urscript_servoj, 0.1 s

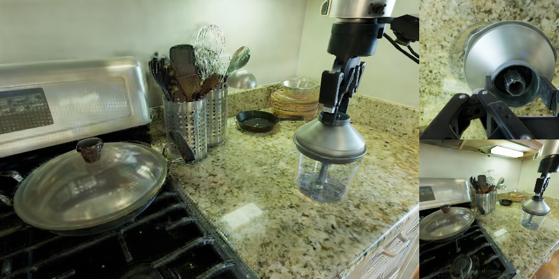R joints 10 -9 0 -140 0 131 -6, 460 77 201, -1 0 -100, -27 96 0, 56. Camera 196 500 381, 78 -43 -47, -49 -87 -1
servoj([0.1696, -0.1585, -0.0045, -2.4358, -0.0060, 2.2842, -0.1038])
rq_move(92)

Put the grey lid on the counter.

servoj([0.2201, -0.1914, 0.0344, -2.4613, -0.0039, 2.2823, -0.1614])
rq_move(208)
